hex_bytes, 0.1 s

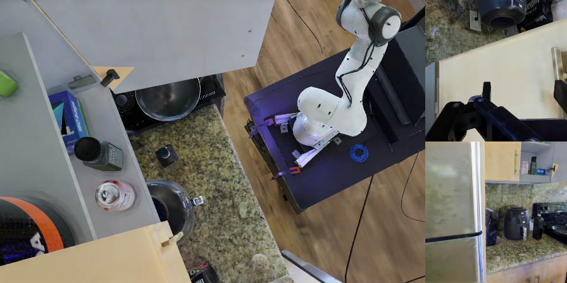R 40 841 494, -42 46 -79, 88 -3 -48, 72. Camera 1469, 0 98 18, 100 0 0

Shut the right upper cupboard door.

7E17B784A7CC8037E52EB
